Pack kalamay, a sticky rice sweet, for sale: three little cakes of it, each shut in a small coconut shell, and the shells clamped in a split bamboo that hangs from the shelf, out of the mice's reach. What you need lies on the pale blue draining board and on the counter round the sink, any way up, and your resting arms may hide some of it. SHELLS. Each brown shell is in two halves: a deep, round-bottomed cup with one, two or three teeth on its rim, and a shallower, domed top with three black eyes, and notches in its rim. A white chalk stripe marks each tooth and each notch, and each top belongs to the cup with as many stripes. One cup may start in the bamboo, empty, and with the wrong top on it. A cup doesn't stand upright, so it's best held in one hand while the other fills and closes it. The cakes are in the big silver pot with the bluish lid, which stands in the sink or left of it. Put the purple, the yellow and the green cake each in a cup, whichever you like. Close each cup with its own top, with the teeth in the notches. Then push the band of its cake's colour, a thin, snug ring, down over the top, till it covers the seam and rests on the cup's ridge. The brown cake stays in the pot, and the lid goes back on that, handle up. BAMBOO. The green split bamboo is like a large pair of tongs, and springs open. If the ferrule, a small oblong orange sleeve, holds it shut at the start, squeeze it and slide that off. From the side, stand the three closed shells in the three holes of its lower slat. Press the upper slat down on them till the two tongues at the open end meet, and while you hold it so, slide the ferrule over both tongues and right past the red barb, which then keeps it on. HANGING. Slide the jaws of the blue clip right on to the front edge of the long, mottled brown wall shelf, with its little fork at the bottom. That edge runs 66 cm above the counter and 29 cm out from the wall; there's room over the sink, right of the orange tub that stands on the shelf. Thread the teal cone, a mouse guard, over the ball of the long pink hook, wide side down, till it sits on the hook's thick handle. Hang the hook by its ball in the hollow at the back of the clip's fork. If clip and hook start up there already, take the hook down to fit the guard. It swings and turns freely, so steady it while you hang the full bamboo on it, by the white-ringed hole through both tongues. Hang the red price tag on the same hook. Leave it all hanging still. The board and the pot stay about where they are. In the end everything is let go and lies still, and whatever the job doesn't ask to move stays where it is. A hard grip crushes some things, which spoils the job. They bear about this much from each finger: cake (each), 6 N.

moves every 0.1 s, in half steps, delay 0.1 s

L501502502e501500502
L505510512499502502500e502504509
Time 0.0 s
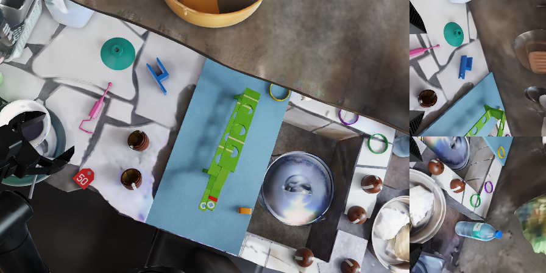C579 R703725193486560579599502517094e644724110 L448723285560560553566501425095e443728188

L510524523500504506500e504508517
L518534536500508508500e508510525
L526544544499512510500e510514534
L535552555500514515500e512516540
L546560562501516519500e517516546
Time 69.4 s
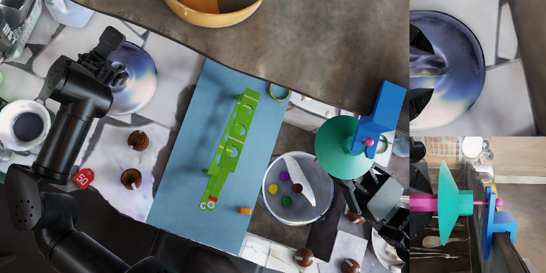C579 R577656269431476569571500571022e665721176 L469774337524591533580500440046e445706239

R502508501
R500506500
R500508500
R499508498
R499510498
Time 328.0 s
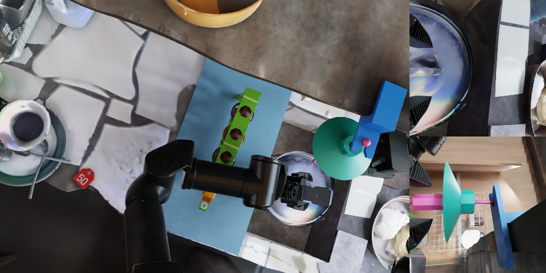C579 R578659268403474499499501600042e655718197 L619792247565576496484508402065e500723255

R492498498
R492498498
R494500498500500500460
R497500497500500500460
R499500498500500500468
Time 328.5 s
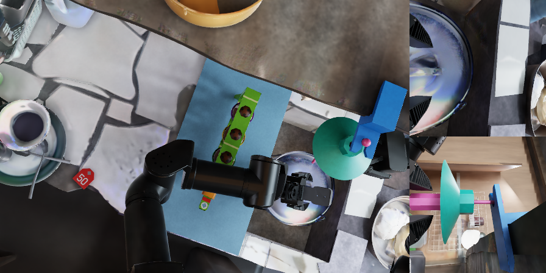C579 R577659267403474499499501600021e655718197 L619792247565576496484508402065e500723255

R499500498500498500479
R499500498500498500479
R500500500500500500479
R499500502500514500490
R499500502500528500490
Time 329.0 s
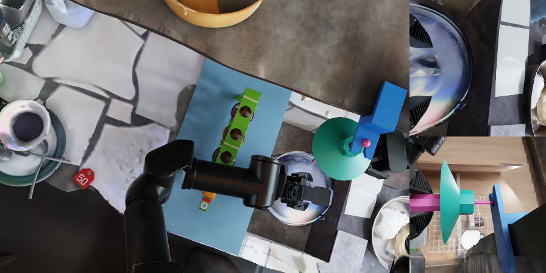C579 R577659268403474503502501600022e655719196 L619792247565576496484508402065e500723255

R504504501500534500490
R504504501500534500490
R504502501501534498490
R504502501501534498490
R504502501500534500490
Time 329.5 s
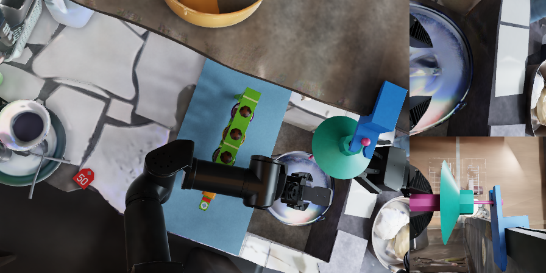C579 R577659269409474532533501594022e657724186 L619792247565576496484508402065e500723255

R502504501500534500490
R502504501499534498490
R502504501499532498490
R502504501500518500490
hold
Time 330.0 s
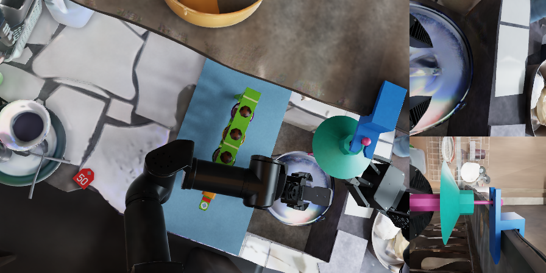C579 R577659269420475555556501583022e657728180 L619792247565576496484508402065e500723255

hold
hold
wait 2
L503494505502502499500e501496504
L508476519506508493500e496482514
L512454532511518488500e489462526
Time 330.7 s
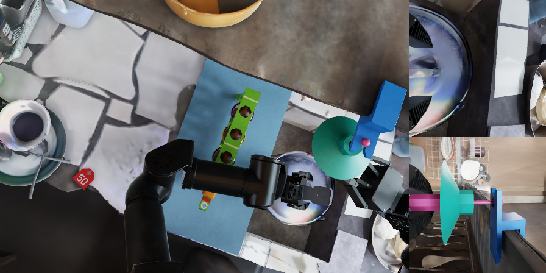C579 R577659269420475555556501583022e656729179 L620790248566575495482510402065e499720257

L509434544516528486500e480444536
L503416544523538483500e475428541
L487408542527546484500e467414541
L465408532531554492500e461402537
L439416529535560501500e457396530
